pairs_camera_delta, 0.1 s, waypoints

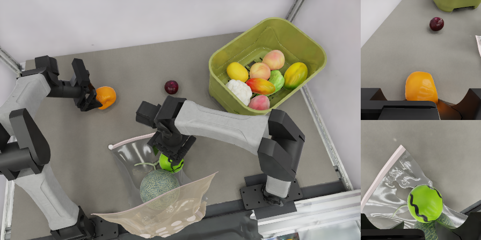R -52 125 741, -4 46 89, 83 51 -23, 63. L -313 -78 873, 67 -2 74, 42 83 -36, 55. Camera 826, 1 -38 -92

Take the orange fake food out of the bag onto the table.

R: position x=+0 y=+0 z=-1 rotation rx=-0.1 ry=-0.1 rz=-0.1 grip=+1 | L: rotation rx=+0.2 ry=-0.4 rz=+0.1 grip=-34
